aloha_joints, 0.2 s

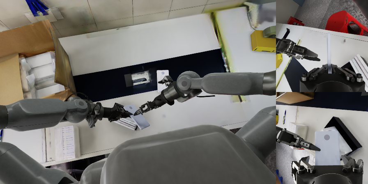R joints 47 30 -114 121 137 -31 -2, 260 -43 192, -16 70 -69, 21 -66 -72, 89. L joints 133 50 -55 -120 3 -16 -8, 261 4 181, -13 -78 -61, -43 60 -67, 10. Camera 113 -4 1081, 28 -5 -96, -19 -98 0
[2.314, 0.868, -0.957, -2.088, 0.058, -0.279, -0.134, 0.11, 0.817, 0.516, -1.989, 2.111, 2.393, -0.534, -0.034, 0.99]

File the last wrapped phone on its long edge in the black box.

[2.314, 0.868, -0.958, -2.088, 0.058, -0.279, -0.134, 0.00, 0.818, 0.520, -1.992, 2.111, 2.396, -0.532, -0.030, 1.00]
